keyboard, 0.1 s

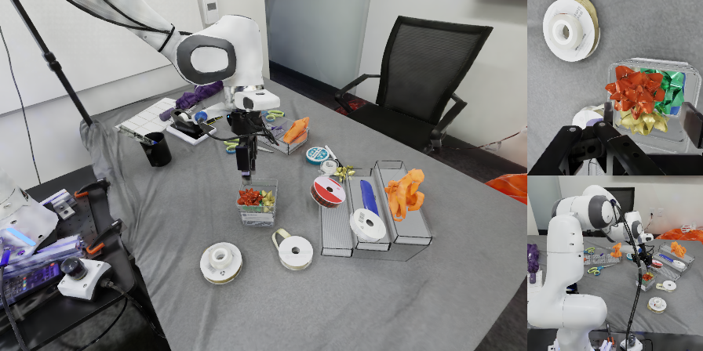R -72 449 488, -4 93 -36, 10 36 93, 65. Camera 599, -5 68 73, 100 8 0

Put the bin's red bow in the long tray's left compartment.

> x1
